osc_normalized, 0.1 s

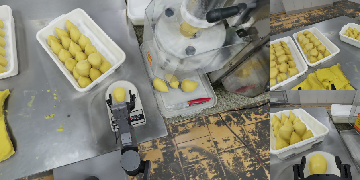R 348 -313 132, 96 -3 -29, -3 -100 0, 70. L 366 432 293, 77 -29 -56, -37 -93 -3, 70. Camera 127 -323 775, 34 -7 -94, -22 -98 0

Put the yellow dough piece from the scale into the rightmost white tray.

[0.029, 0.012, -0.057, 0.000, 0.000, 0.000, -1.00, 0.000, 0.000, 0.000, 0.000, 0.000, 0.000, -1.00]
